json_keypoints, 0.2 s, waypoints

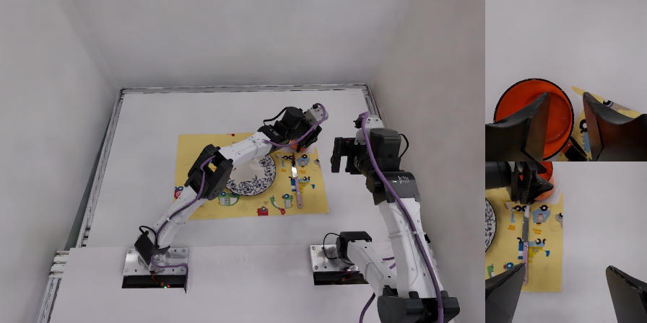R 246 -301 241, 78 1 -62, 1 -100 0, 90. L 431 -250 96, 40 -82 -41, -90 -44 0, 38. Camera -159 16 960, 49 0 -87, -2 -100 -1
{"right": {"points": [152.0, -301.8, 315.3, 245.5, -245.9, 240.6, 246.5, -356.2, 240.8]}, "left": {"points": [383.3, -151.4, 145.7, 405.0, -262.3, 96.2, 456.9, -237.2, 96.2]}}

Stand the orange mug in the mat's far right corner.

{"right": {"points": [152.2, -302.0, 316.2, 245.6, -245.8, 241.6, 246.8, -356.3, 241.6]}, "left": {"points": [381.7, -149.5, 162.2, 402.1, -259.0, 108.8, 454.3, -233.5, 108.1]}}
